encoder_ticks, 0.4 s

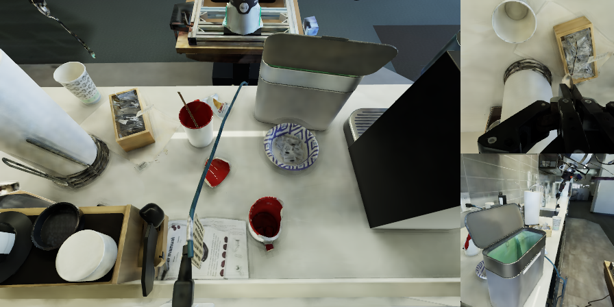R joints -16 15 -35 -90 28 108 -63, 513 -434 315, 30 10 -95, -11 99 7, 6. Camera 982 5 557, -46 -3 -89, -6 100 0
1863,2222,1652,1027,2368,3277,1328,6

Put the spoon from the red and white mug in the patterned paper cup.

1770,2360,1655,1199,2432,3197,1384,0
